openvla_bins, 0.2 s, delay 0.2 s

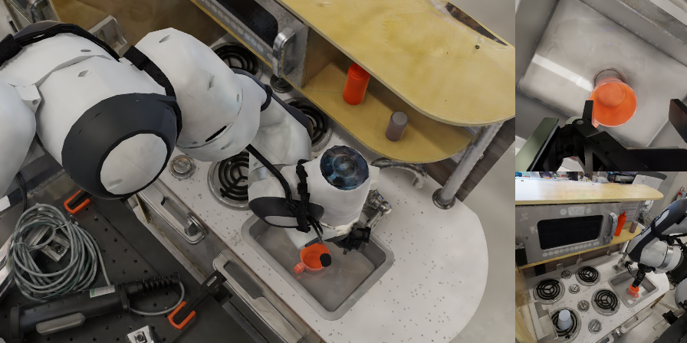R 127 134 1196, 3 41 91, 96 23 -13, 72. Camera 1155, 0 -43 -90

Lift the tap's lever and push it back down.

130 128 124 128 118 100 209
